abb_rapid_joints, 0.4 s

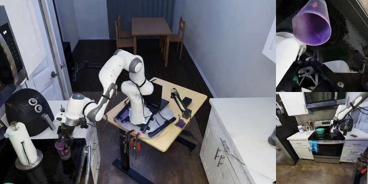R joints 31 12 -38 -121 1 157 5, 672 -85 178, 41 -16 -90, 18 98 -9, 73. Camera 1107 802 1160, -67 -48 -56, -58 81 0
MoveAbsJ [30.6,11.7,-37.5,-121.1,0.6,157.3,4.8], vmax, fine, tool0;
g_MoveTo 72.6;

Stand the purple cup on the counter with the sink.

MoveAbsJ [33.2,2.9,-40.3,-128.8,-9.3,157.3,10.7], vmax, fine, tool0;
g_MoveTo 88.0;
